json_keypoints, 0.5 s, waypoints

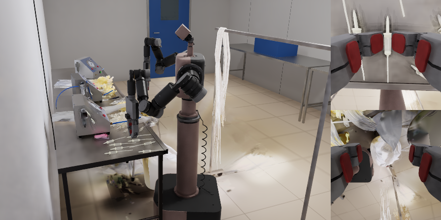R 346 -434 124, 4 -1 -100, -2 -100 1, 106. L 361 215 6, 1 -1 -100, 42 -91 1, 10. Base. Camera 59 1975 841, 5 -94 -34, -100 -5 0
{"right": {"points": [341.5, -432.2, 244.0, 346.8, -370.7, 123.3, 344.8, -496.7, 124.8]}, "left": {"points": [360.2, 215.6, 126.5, 367.6, 200.8, 6.7, 354.8, 228.2, 6.3]}, "base": [0.0, 0.0, 0.000]}

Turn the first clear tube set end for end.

{"right": {"points": [341.4, -432.4, 244.0, 346.8, -371.1, 123.3, 344.8, -496.8, 124.9]}, "left": {"points": [360.8, 216.1, 124.0, 368.7, 201.5, 4.2, 356.1, 228.8, 3.8]}, "base": [-0.2, 0.1, 0.000]}
